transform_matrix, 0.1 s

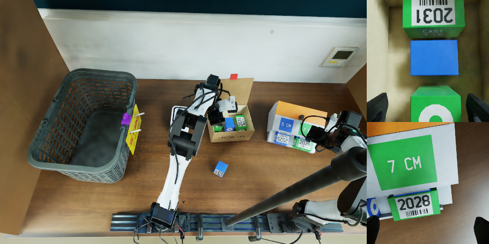R 313 -400 139, 45 -21 -87, -43 -90 0, 89. L 447 0 92, 6 -51 -86, -100 -7 -2, 74. Camera -119 211 940, 54 -3 -84, 0 -100 4
right matrix: 0.782 -0.431 0.449 0.313 -0.375 -0.902 -0.213 -0.400 0.497 -0.002 -0.868 0.139; gripper: 0.089
left matrix: 0.050 -0.997 0.059 0.447 -0.855 -0.073 -0.514 0.000 0.517 -0.025 -0.856 0.092; gripper: 0.074

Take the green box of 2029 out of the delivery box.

right matrix: 0.782 -0.432 0.449 0.313 -0.376 -0.902 -0.213 -0.400 0.497 -0.002 -0.868 0.138
left matrix: 0.080 -0.996 0.039 0.439 -0.863 -0.088 -0.497 -0.003 0.499 0.006 -0.867 0.080; gripper: 0.069
